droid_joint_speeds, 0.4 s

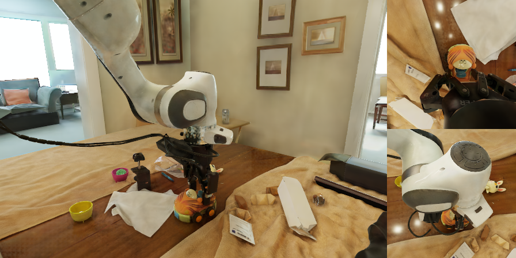R joints -9 30 10 -111 -8 140 15, 619 8 45, -1 0 -100, 15 99 0, 64. Camera 203 -447 417, 63 73 -27, 75 -66 -1

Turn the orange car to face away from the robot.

[0.00, -0.01, 0.00, -0.01, 0.00, 0.01, -0.01, 0.74]
